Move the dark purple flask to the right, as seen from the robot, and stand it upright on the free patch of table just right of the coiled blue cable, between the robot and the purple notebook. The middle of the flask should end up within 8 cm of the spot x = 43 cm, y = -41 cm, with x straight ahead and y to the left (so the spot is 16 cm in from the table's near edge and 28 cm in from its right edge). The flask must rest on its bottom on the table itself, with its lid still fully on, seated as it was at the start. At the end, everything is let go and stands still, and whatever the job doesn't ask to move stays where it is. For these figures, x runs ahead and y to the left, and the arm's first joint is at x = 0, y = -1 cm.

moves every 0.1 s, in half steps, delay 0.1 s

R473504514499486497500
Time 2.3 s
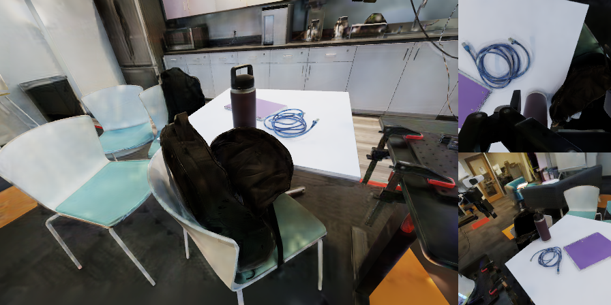C535 R573501377490599511472508404087e687419317

R446506525498472495500
R446504525497474496500
R427504536497474496500
R415504543498474495500
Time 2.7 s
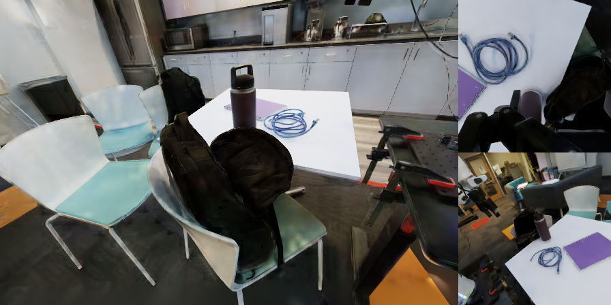C535 R570502379490599509481507402087e682416320

R401504548498470495500
R416504541498476495500
R412506544498476495500
R408506544497474496500
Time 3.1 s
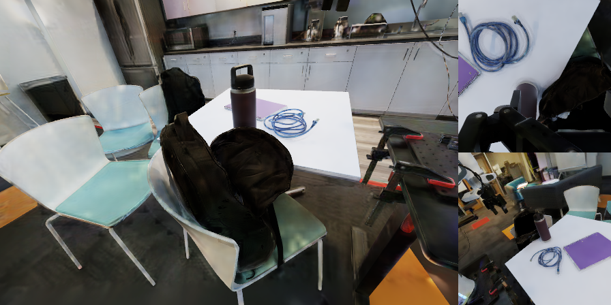C535 R560503384492599507494507400087e671412327

R400506547497470496500
R415504539496476498500
R409506541496476498500
R405508541496474498500
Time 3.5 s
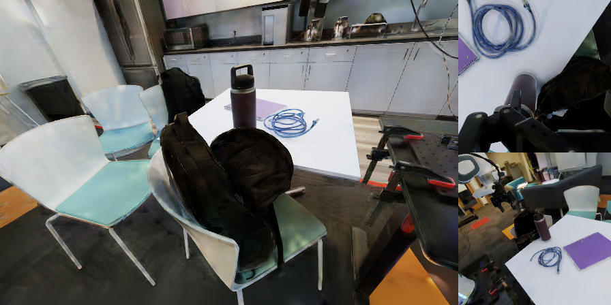C535 R550505389494600506506506400087e658410333

R396508545496472498500
R413506538496478498500
R412510540497476496500
R409512541497474496500
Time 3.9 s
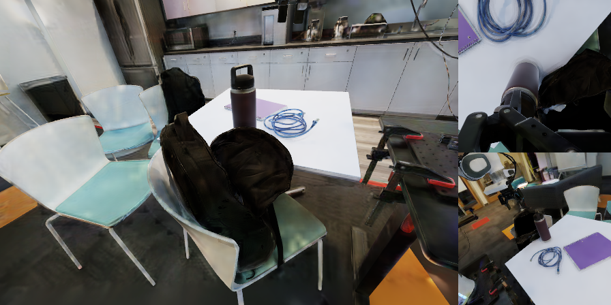C535 R540507394494600505516506402087e647410338

R402512542495472496500
R419508534495478496500
R421512535495476493500
R424514532495476493500
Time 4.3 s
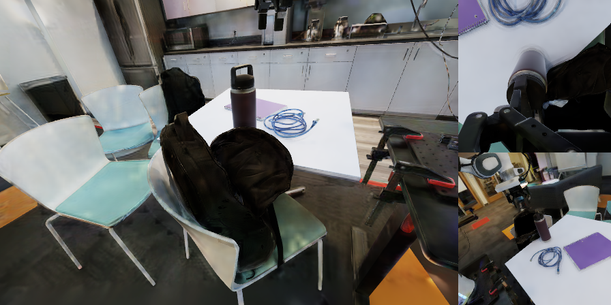C535 R528510399495600504529505404087e633413343

R427514531496476494500
R432512530495480496500
R443510526495482496500
R455510520495482496500
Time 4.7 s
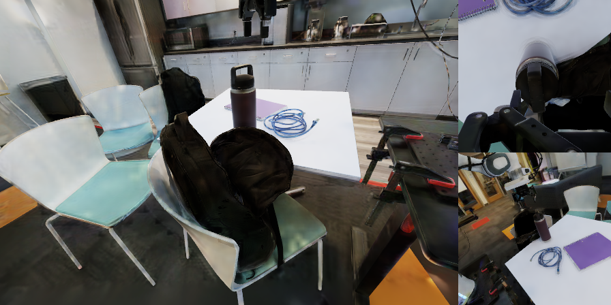C535 R519513403497600503539504408087e623416346

R465508517495484496500
R473508514495484496500
R477506511495486497500
R478506509495486497500
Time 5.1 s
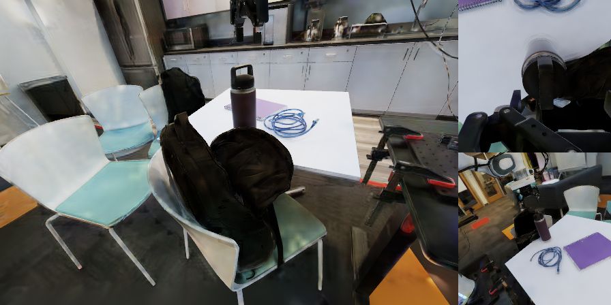C535 R514516405499600503546503411087e617419348

R480506508495486497500
R480506508495486497500
R482502505495490497500
R486498502496492498500
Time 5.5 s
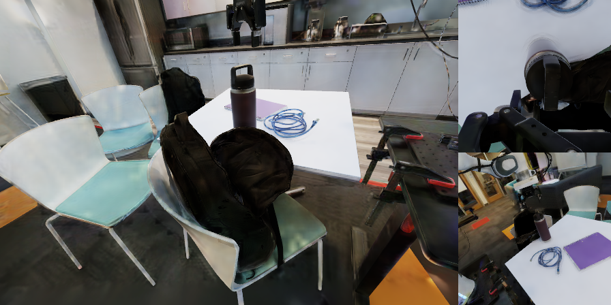C535 R513518407500600502551502414087e615421350

R488494501496496500500
R491490500
R492490498
R492490498
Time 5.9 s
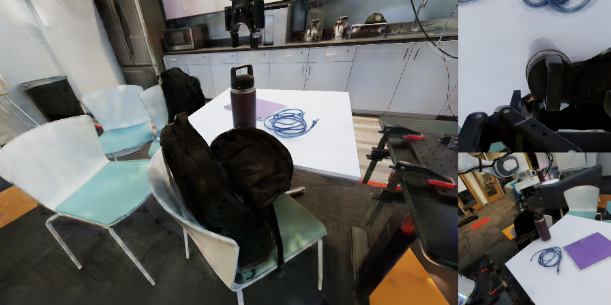C535 R512519407500600502553501415087e614422350

R494492499
R496496500
hold
hold
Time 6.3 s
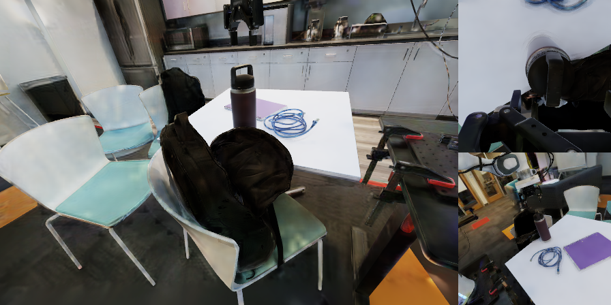C535 R511517407500600500553500415087e613422351

hold
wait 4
R494524495
R489544490501502498500
R487550489
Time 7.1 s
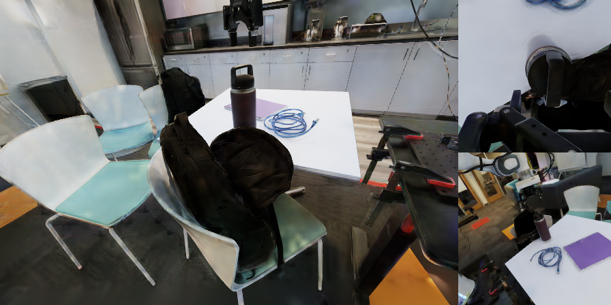C535 R511519407500600500553499415087e612423351

R487554494
R487550500503506504500
R488544503505508504500
R492538503505508504500
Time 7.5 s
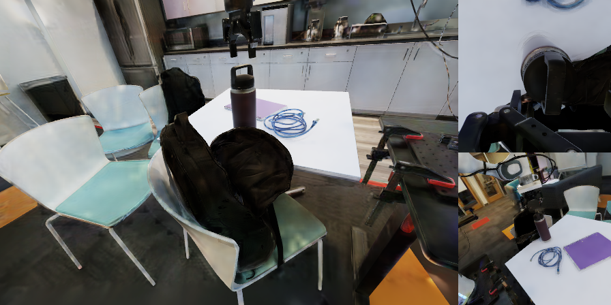C535 R510526405503600498554497416087e609425352

R495532502505508504500
R496528500505506504500
R498526499504506506500
R498526499504508506500
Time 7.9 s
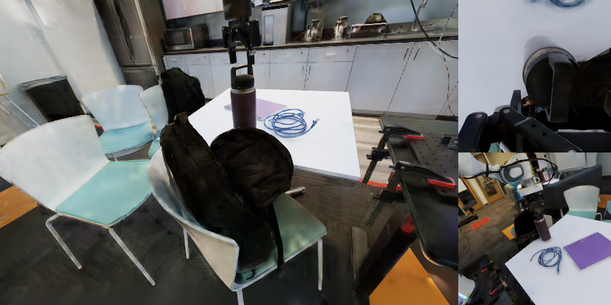C535 R510529406503600499553497415087e608426352

R499526497503508504500
R498522499503508504500
R498516499505506504500
R497512501505506504500
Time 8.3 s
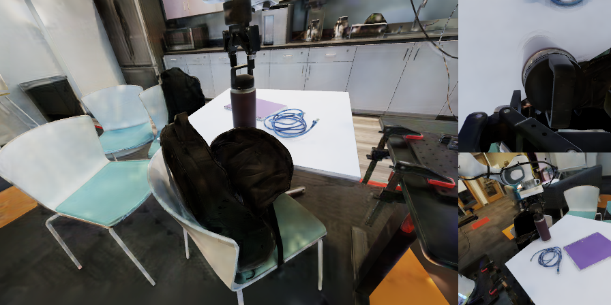C535 R510532405503600498552497415087e607426353

R497508501505506504500
R498508499505506504500
R498506499505506504500
R501506498503504504500
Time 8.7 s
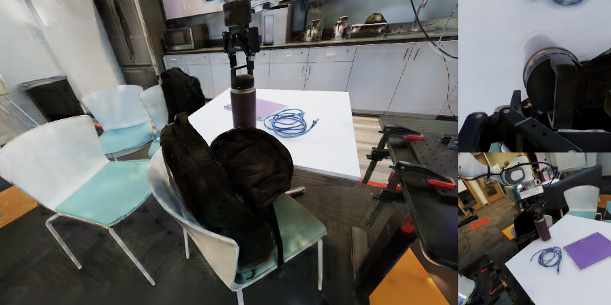C535 R509533406503600499551498414087e607427353

R504504497
R504498497
R504496497
R504492497
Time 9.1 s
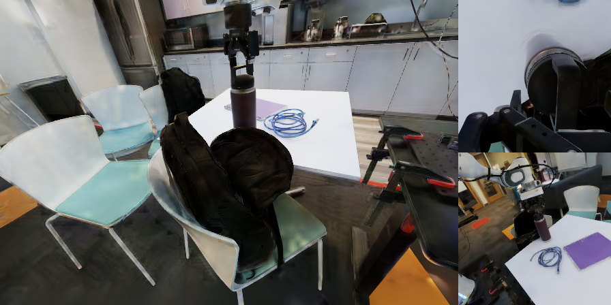C535 R509535406501600500550499413087e607427353

R504492497
R504494500
R504498500
hold
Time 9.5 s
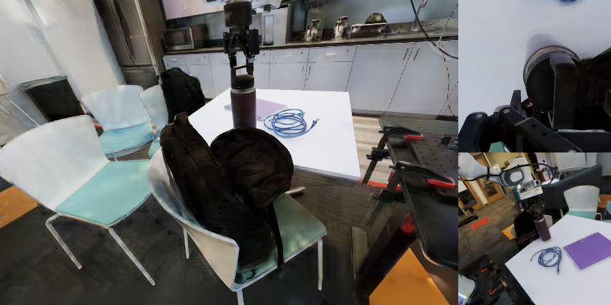C535 R509534405501600500550499413087e607426352

hold
hold
hold
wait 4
R499500502502500501460
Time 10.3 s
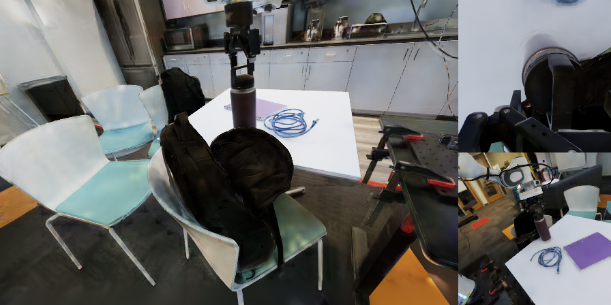C535 R509534405501600500550499413087e608426352

R499500502500500500460
R499500502500500500460
R499500502500500500460
R499500502500500500460
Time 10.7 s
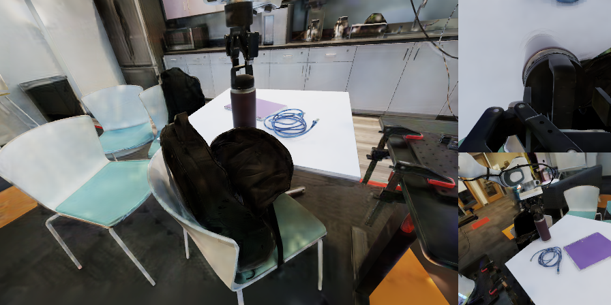C535 R509534405501600500550499413062e608426352

R499500502500500500460
R499500502500500500460
R497500501500500500460
R497500501500500500469
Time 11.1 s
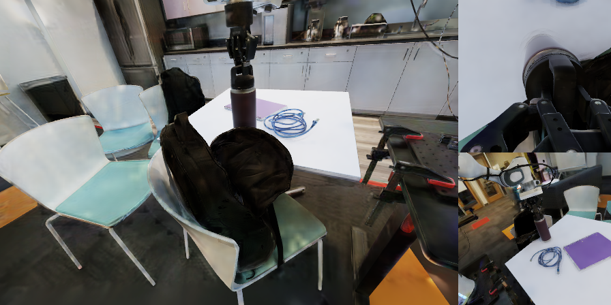C535 R510534405501600500550499413031e608426352

R498500499500500500478
R498500499500500500480
R498500499500500500480
R498500499500500500480
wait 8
R499474502
R499448502
R505412504
R510380507
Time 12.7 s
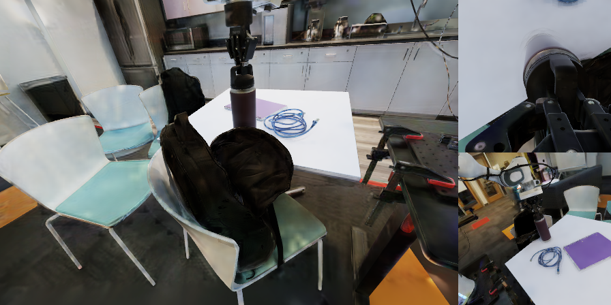C535 R509533405500600500550500413020e608426352

R526366515
R542366524
R561392538
R577418548
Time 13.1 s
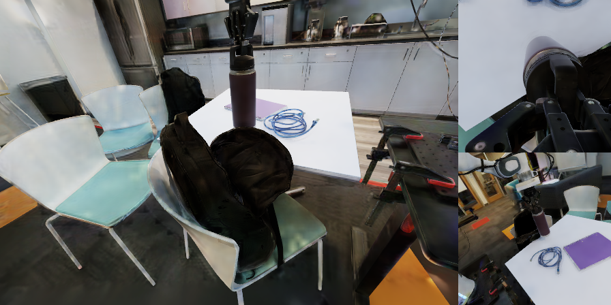C535 R510520407500600500550500413020e612423351

R588448553
R596468555
R590478543
R592480540
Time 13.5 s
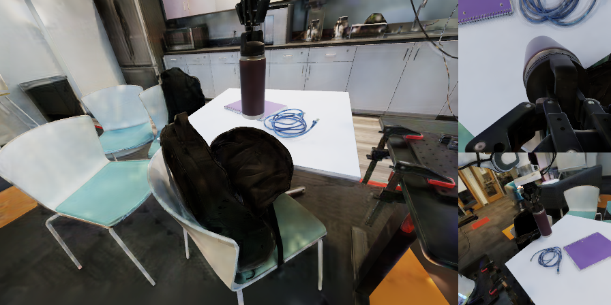C535 R521513417501600501548500412020e618420351

R592478540500494500490
R591476542499494502490
R594474545499494502490
R595474548500494504490
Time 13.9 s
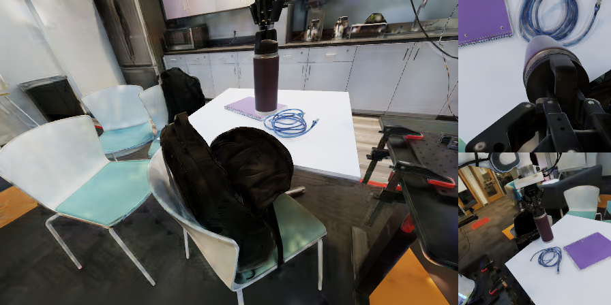C535 R533513424503600500548499412020e622418352

R592474549500494504490
R590476548500496504490
R587478549502496505490
R586478548502494505490
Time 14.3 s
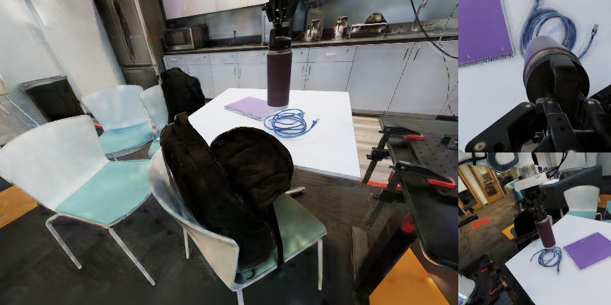C535 R546513432503600499548498412020e627416353

R585478550502494505490
R585478550502494505490
R585478550502494505490
R585478550502496505490
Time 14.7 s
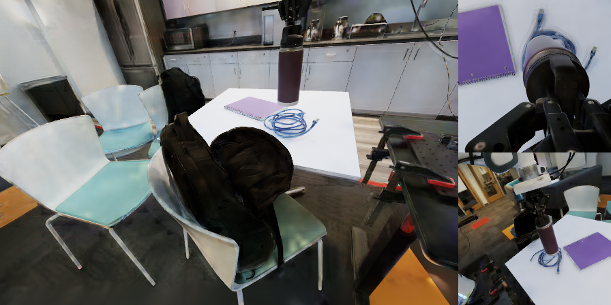C535 R558513441503600499548497412020e631415353

R584478552504496506490
R582478551504494506490
R582478551504494506490
R582476551502494505490
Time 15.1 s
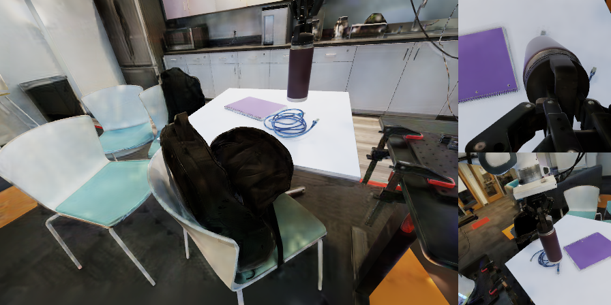C535 R570513449503600499548498412020e634415355

R582476551503496504490
R581482552503496504490
R578486555502494505490
R568490553502494505490
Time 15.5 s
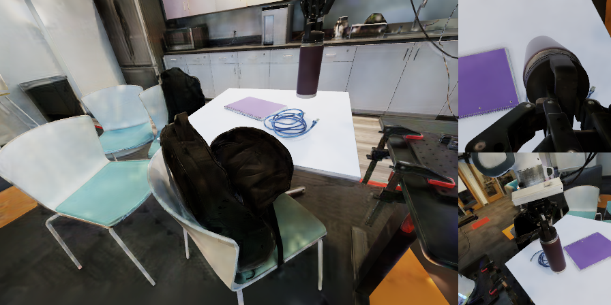C535 R583513457503600499548498412020e636415356

R562506556502494505490
R554520559502496505490
R536522550502496505490
R528536549502496505490
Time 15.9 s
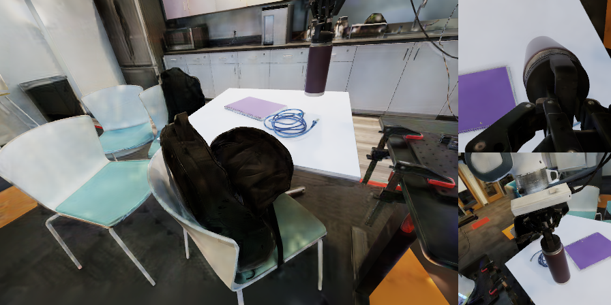C535 R594515464503600500549498413020e637416358

R521546548501496507490
R512534539501496507490
R508538535501498507490
R503536530501498507490
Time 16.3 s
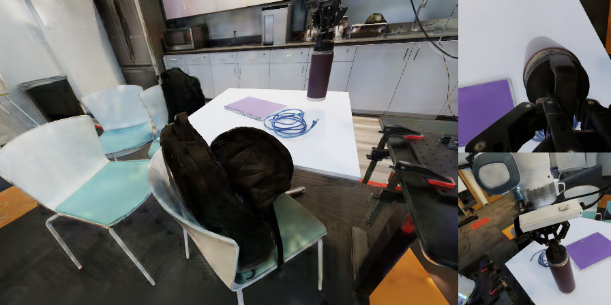C535 R599523469504600500549498413020e634418363

R499524526501498507490
R497522521501498507490
R495518515500498509490
R494506513500498509490
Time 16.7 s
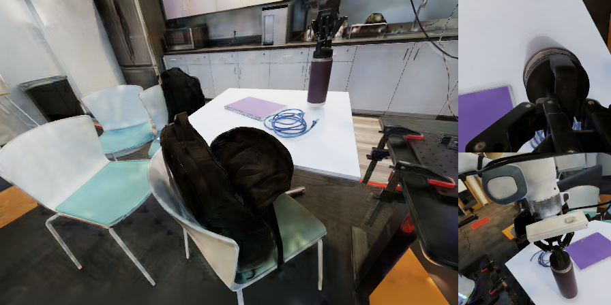C535 R600530471505600499549497413020e632420366

R495504511502498510490
R496502509503498508490
R498502504503498508490
R499502497500498509490
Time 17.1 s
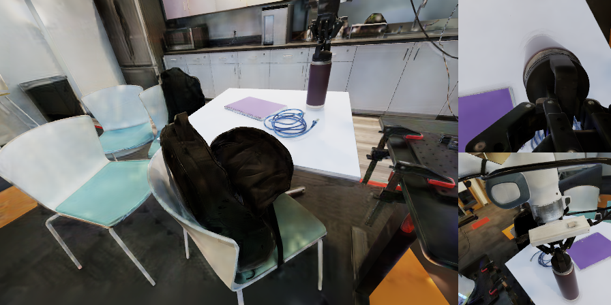C535 R600533471504600500549498413020e631421367

R499498497500498509490
R498496495500496509490
R501496489500496509490
R503500484500498509490
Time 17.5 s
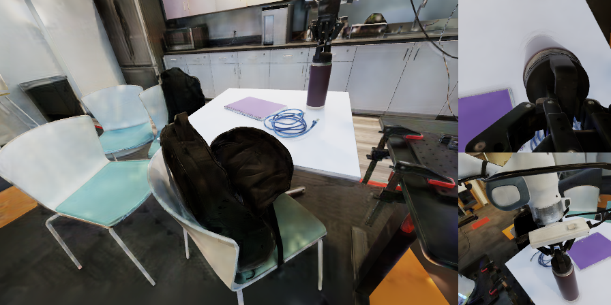C535 R600534471504600500549498413020e631421367

R503500484500498509490
R503500484500498509490
R501500485499498506490
R500500487499498506490
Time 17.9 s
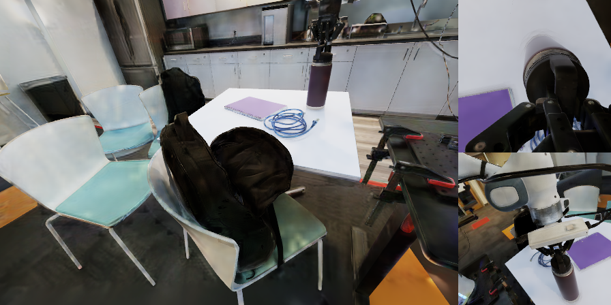C535 R600534471504600500549498413020e631420366

R499498488499498506490
R499500488499498506490
R499500488499498506490
R498498490499498506490
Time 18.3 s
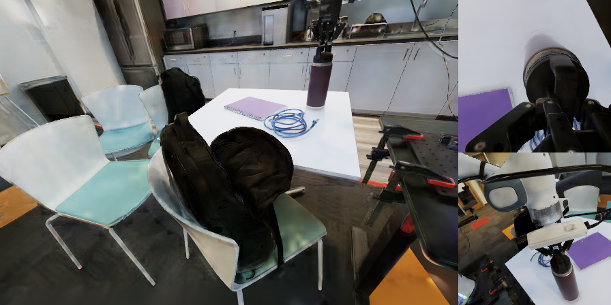C535 R600534470503600501549499413020e632420366

R497498492
R496500494
hold
hold
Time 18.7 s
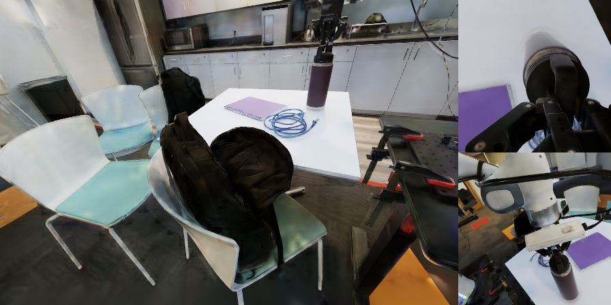C535 R600534469501600500550500413020e633419365

hold
hold
hold
R501498503500500500540
R501498503500500500540
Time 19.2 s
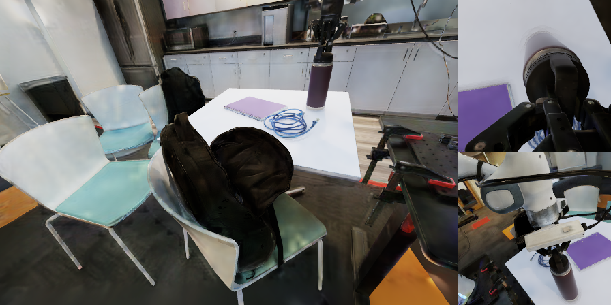C535 R600534469500600500550500413020e633419365

R501496503500500500540
R501496503500500500540
R503472504498500499540
R503448504499500497540
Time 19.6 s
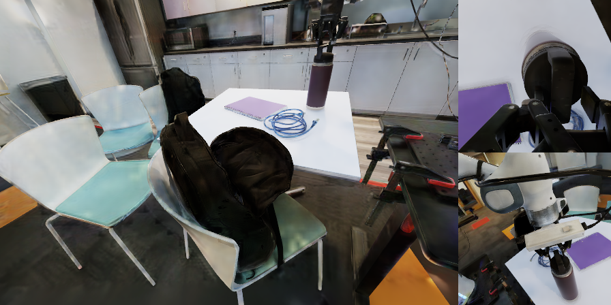C535 R600533469500600500550500413045e633419365

R504412502499500497533
R506386501497500496525
R509390500498500495516
R513404502499502493508
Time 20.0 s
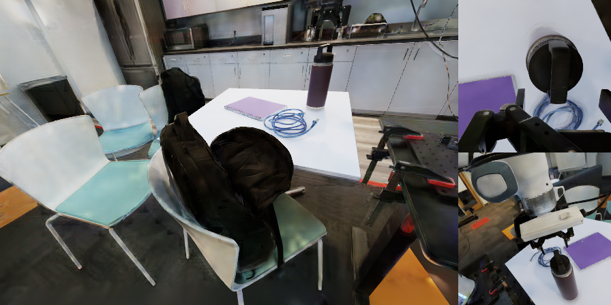C535 R598523469497600501551502414083e636417362

R515442501498502490500
R517474502496504489500
R516494503496504489500
R516500503497504488500
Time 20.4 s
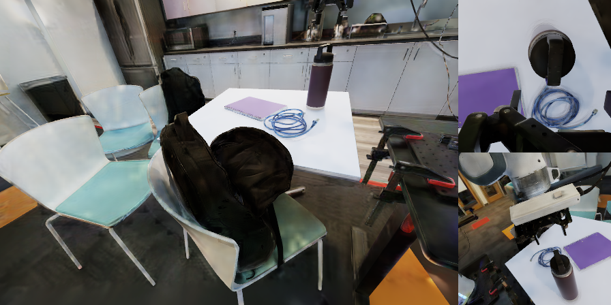C535 R598513469496600501551503414087e639415359

R515500505497504488500
R515500505497504488500
R510500507498504490500
R505500509499504493500
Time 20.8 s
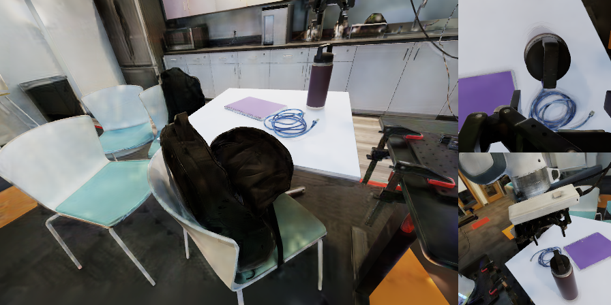C535 R600513468498600500551501414087e639415359

R501502507
R499502506
hold
hold
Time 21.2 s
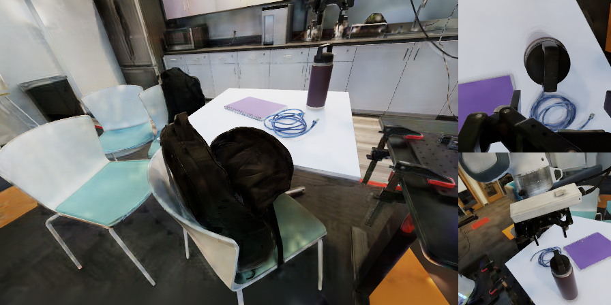C535 R600513469501600500550499413087e638416360

hold
hold
hold
hold
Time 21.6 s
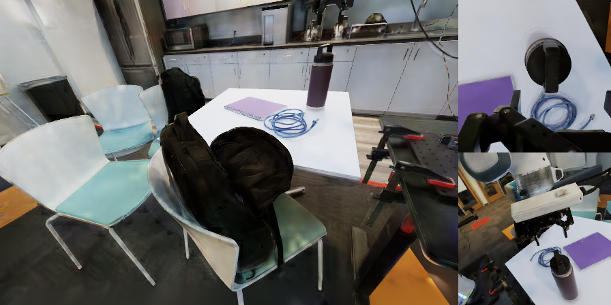C535 R600513470502600500549499413087e637416360

hold
hold
hold
hold
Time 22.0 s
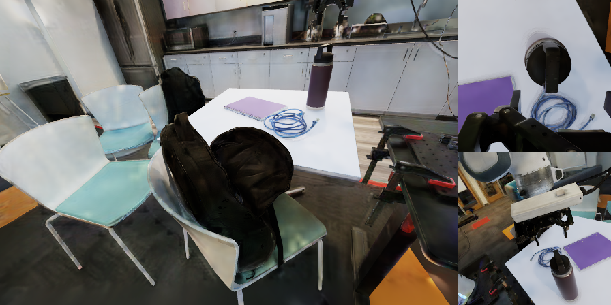C535 R600513470502600500549499413087e637416360

hold
hold
hold
hold
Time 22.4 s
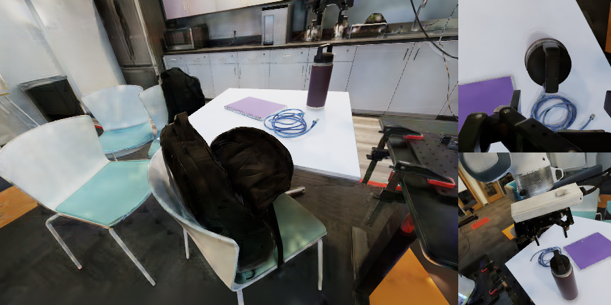C535 R600513470502600500549499413087e637416360

hold
hold
hold
hold
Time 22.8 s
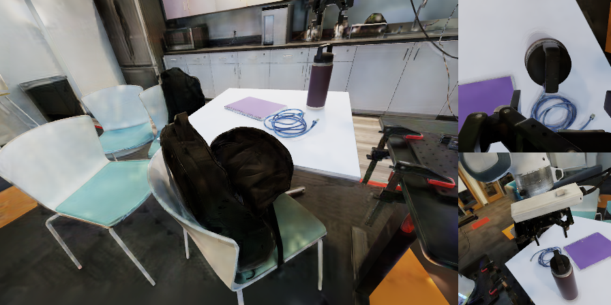C535 R600513470502600500549499413087e637416360

done
